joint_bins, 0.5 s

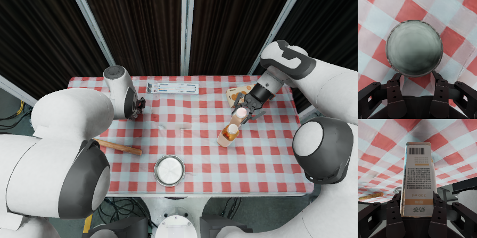R joints -33 40 17 -93 14 86 -17, 495 -312 127, -54 58 -61, -73 -68 0, 41. L joints -26 29 16 -122 -15 149 -76, 560 159 37, -1 0 -100, 53 -85 0, 44. Camera 167 -45 893, 39 -1 -92, -2 -100 0

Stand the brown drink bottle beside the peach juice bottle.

128 154 127 148 128 116 126 6 128 128 128 128 128 128 128 131
